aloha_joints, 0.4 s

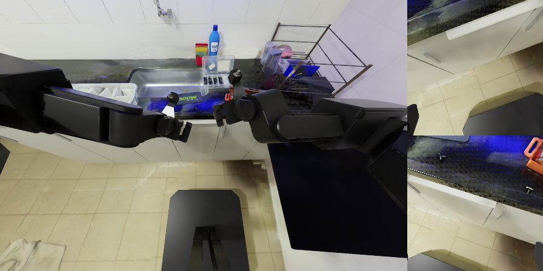R joints -59 30 87 -129 -37 -74 76, 500 -69 153, 59 23 -77, 36 -93 0, 99. L joints 77 -38 -106 135 111 77 -13, 464 125 96, 48 -17 -86, -34 -94 0, 99. Torso joints 20. Base. Camera 219 24 468, 50 -1 -87, 0 -100 1
[1.345, -0.655, -1.854, 2.349, 1.931, 1.342, -0.235, 0.99, -1.031, 0.529, 1.513, -2.260, -0.649, -1.292, 1.322, 0.99, 0.020, 0.000, 0.000, 0.000]

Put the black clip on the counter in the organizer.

[1.345, -0.655, -1.854, 2.350, 1.931, 1.342, -0.235, 0.99, -1.031, 0.529, 1.513, -2.260, -0.649, -1.292, 1.322, 0.99, 0.020, 0.020, 0.003, -0.004]
